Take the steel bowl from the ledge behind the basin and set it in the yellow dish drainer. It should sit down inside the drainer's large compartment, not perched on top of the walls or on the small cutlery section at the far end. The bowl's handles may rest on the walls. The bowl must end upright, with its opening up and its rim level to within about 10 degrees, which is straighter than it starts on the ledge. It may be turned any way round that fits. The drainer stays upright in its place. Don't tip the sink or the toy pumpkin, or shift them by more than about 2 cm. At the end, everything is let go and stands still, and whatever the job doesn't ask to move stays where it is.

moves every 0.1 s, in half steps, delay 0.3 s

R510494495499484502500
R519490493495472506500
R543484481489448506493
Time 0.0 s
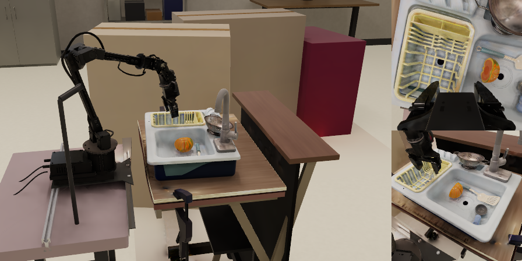C524 R485628573515599506466500594052

R558484473484426510493
R573490465482416508492
R581496461481410507495
R577510463480414504493
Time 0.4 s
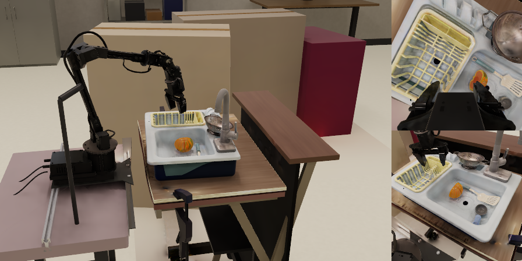C524 R490623571515599504436507576048

R574518466482420500495
R553524475484442500493
R537526482490462499495
R515518492494482500500
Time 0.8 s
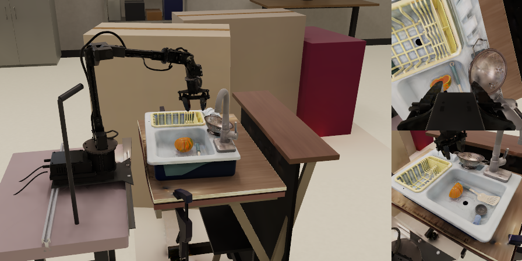C524 R503622565515599498403515518039

R508510497
R503508500
R503506500
R503506500
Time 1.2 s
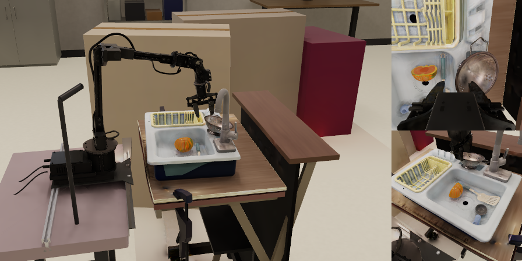C524 R508625562516599495402515492034

R503508500
R503506500
R502504501
hold
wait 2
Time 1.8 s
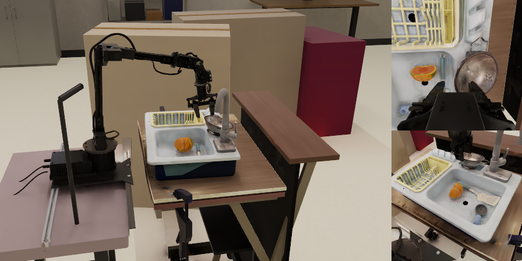C524 R508625562516599495402515492034

hold
R499512502
R498522506
R496532507499502502500
R493538508499504502500
R495532506500502503495
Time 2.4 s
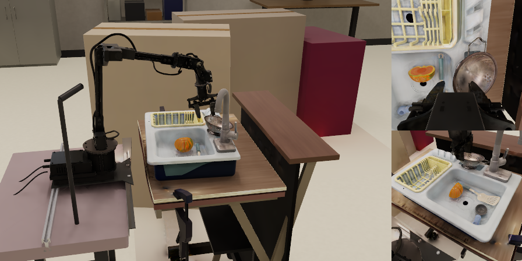C524 R509626562517598495402517492034

R496524505500500503495
R497514503499500502468
R496508502499500502470
R496502502499498502484
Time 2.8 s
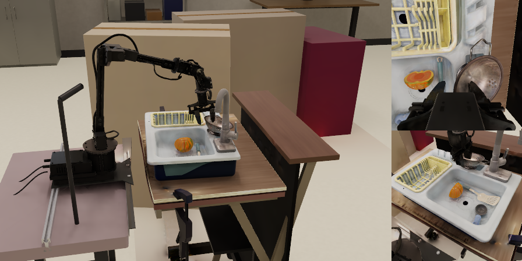C524 R509632563517598495402517495031

R496502502500498503494
R496502502500500503494
R496502502500500500494
R496502502
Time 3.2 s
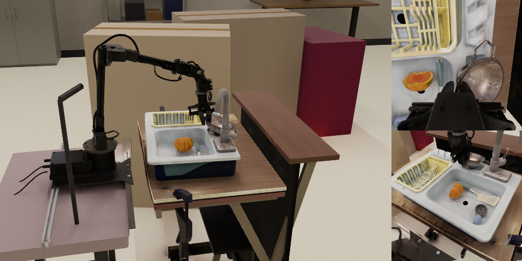C524 R509633563517598494402517495007

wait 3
R499488502
R499474502
R488454508501498496494
R476440516501498493494
R453444533502496483494
R428462546501494477494
R412484556502492476494
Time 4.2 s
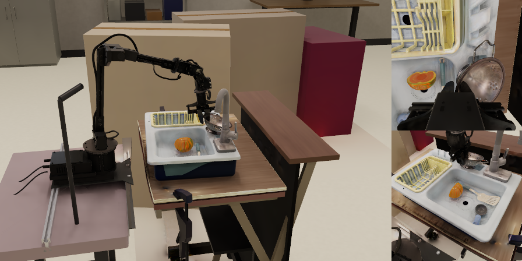C524 R507630564516598494401516495007

R412492562505490473494
R416504557505490476494
R419512557504490477494
R430520551504492480494
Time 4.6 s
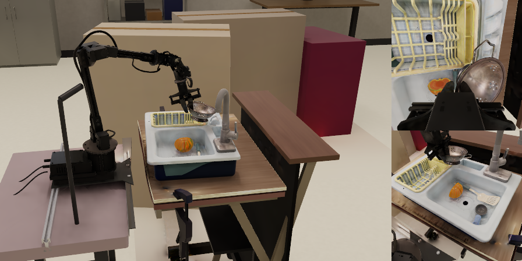C524 R493625573529596494404529494007

R438526547504490483494
R454526535504492490494
R465526525501494496494
R481518516
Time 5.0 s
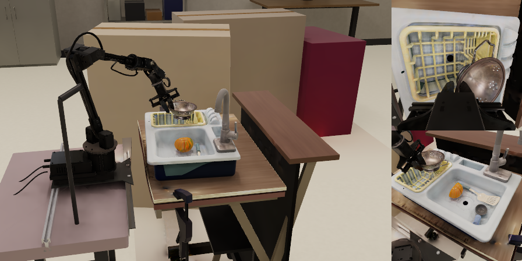C524 R478630583542591497410542491007

R491514511
R498506506
hold
R503496503
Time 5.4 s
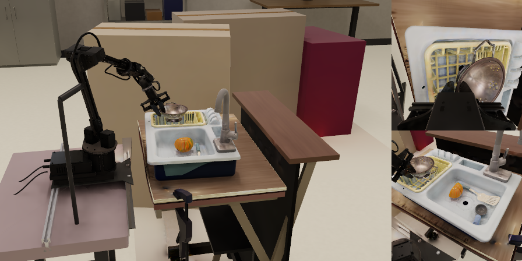C524 R471634588545589499411545490007

R503496503
R503496503
hold
R502506501
R502516501501504498494
R500524503
R497528503500504500494
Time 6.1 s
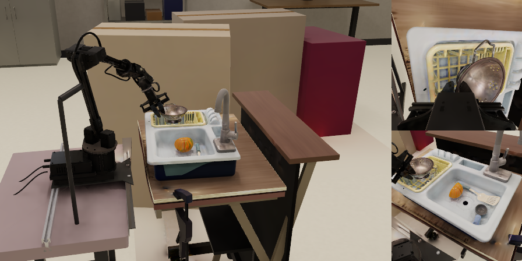C524 R471635588545589499411545489007

R499524502
R499520502500502500494
R500512500
R498508499
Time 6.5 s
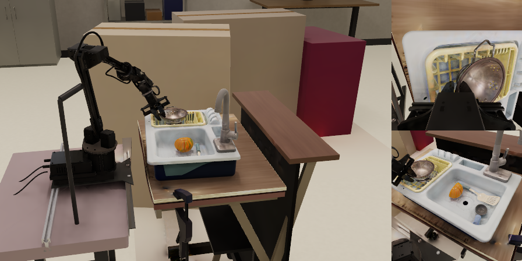C524 R472639589546589499412546493007

hold
hold
hold
hold
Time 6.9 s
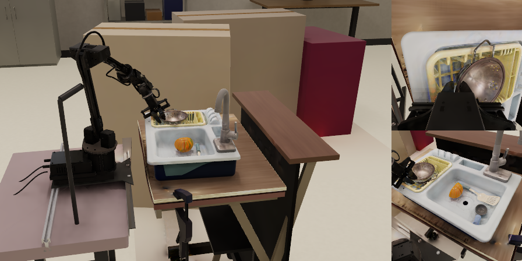C524 R472641589547588499412547494007

hold
R500502500499502502514
R500502500500500500511
R500500500500500500508
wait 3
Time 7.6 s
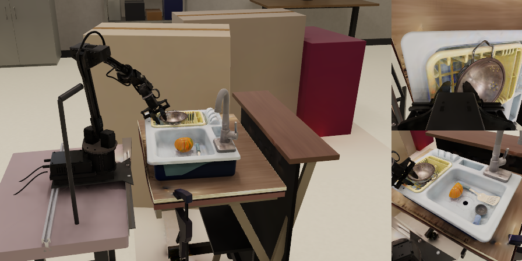C524 R472641589547589499412546494017

R496492499
R493486499
R487468502
R480452501
R476434500502500501535
R477422502503500500535
R482430503506502500523
R485444503504500501505
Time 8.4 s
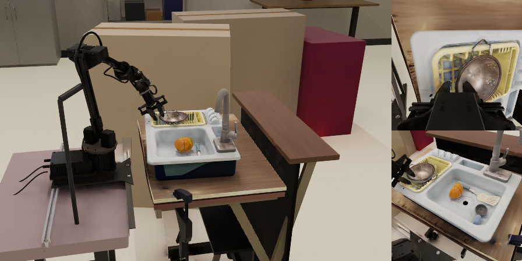C524 R469636588547588497412546492023

R490470499
R494486500
R497494497
R497494497
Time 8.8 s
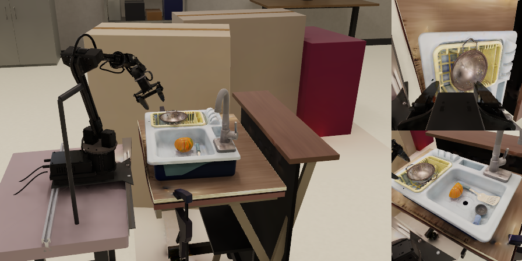C524 R466625589547588498412547493051

R497494497
R498496499
R498496499
hold
hold
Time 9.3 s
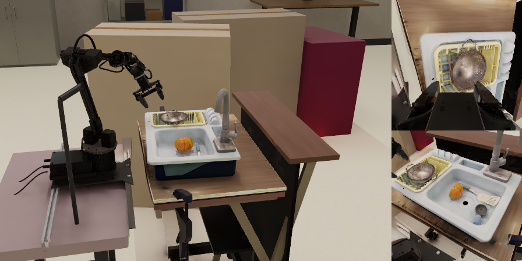C524 R466624589547588498412547493051

hold
hold
hold
hold
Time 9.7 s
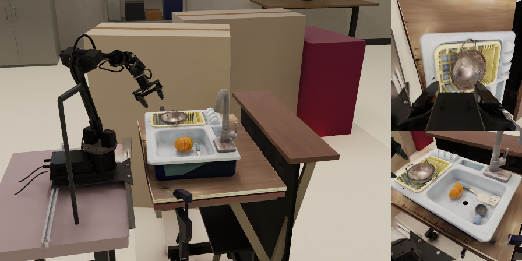C524 R465624589547588498412546493051

hold
hold
hold
hold
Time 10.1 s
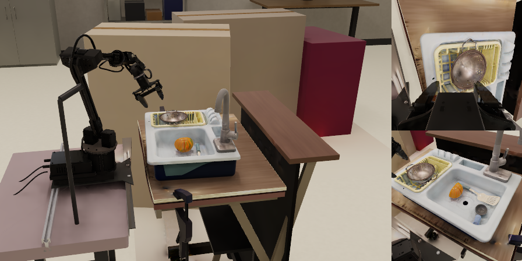C524 R465624589547589498412546493051

hold
hold
hold
hold
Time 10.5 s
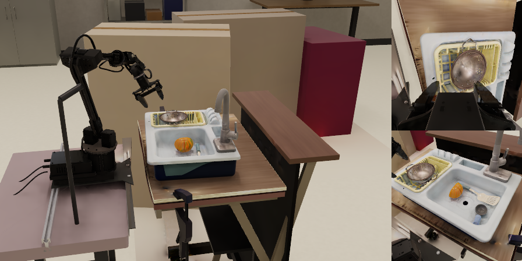C524 R465624589546589498412546493051

done
